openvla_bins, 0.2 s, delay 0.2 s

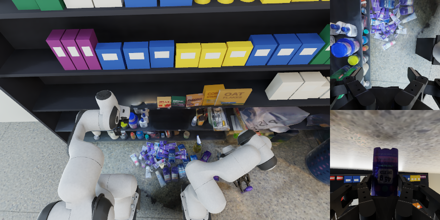R 603 588 1286, 36 91 -20, 92 -32 21, 49. L -270 108 1051, 2 54 84, 4 84 -54, 85. Camera 1250, 0 -56 -83

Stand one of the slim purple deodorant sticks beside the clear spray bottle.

128 127 127 128 128 128 26 128 128 128 128 128 128 255
